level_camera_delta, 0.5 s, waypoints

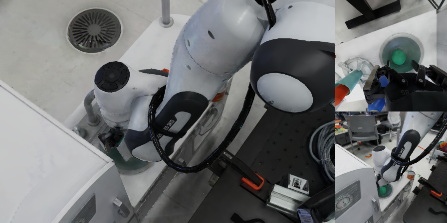R -104 1053 387, 1 100 0, -79 1 -62, 77. Camera 1077, 0 92 40, 100 0 0

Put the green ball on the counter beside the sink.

R499554499500500500501
